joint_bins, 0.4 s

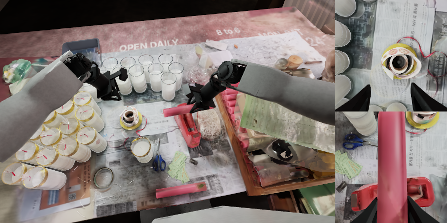R joints -49 -54 71 104 -22 -30 55, 492 -103 203, -7 56 -83, 100 6 -5, 34. L joints 49 50 -61 -90 5 34 68, 604 194 210, 3 -37 -93, -100 -9 0, 48. Torso joints -184. Base. Head -10 62. Camera 172 48 802, 47 -8 -88, -16 -99 0

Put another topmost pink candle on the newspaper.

143 129 127 152 134 113 114 44 128 128 128 128 128 128 128 141 128 128 128 128 128 128
